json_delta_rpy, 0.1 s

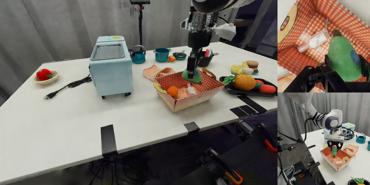R 454 12 142, -10 -2 -100, -56 83 4, 51. Camera 147 383 393, 72 -28 -63, -39 -92 -4

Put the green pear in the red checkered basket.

{"arm": {"position": {"x": -1.5, "y": 0.9, "z": -13.2}, "rotation": {"roll": 0.0, "pitch": -0.2, "yaw": 0.1}, "grip": 0.13}}
